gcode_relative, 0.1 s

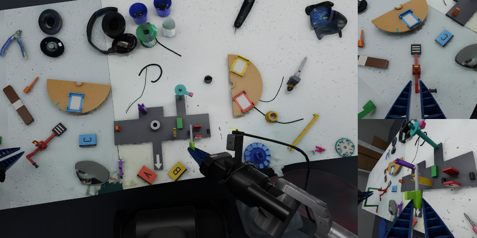R 268 -102 111, 57 63 -53, 6 -68 -73, 15. L 320 426 96, 40 -46 -79, -75 -66 1, 14. Camera 241 -57 859, 17 -2 -99, -11 -99 0

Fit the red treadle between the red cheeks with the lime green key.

T1 G91 G1 X-12.7 Y-6.5 Z-6.0 A-1.0 B1.8 C0.3 S0.0
T2 G91 G1 X0.0 Y0.0 Z0.0 A0.0 B0.0 C0.0 S13.5
